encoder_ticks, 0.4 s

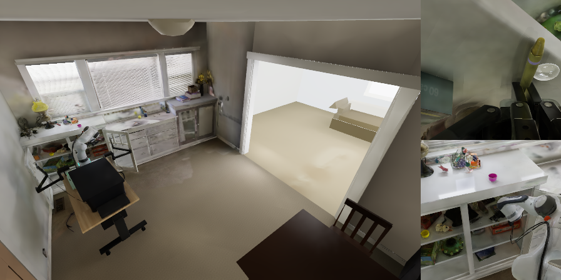R joints -61 72 45 -93 11 165 -91, 712 -207 16, 56 41 -72, -57 82 2, 6. Camera -2837 270 1842, 61 -60 -51, -70 -71 0
1359,2865,2555,995,2173,3928,1016,6

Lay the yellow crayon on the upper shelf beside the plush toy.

1443,2646,2474,767,2202,4033,1188,0
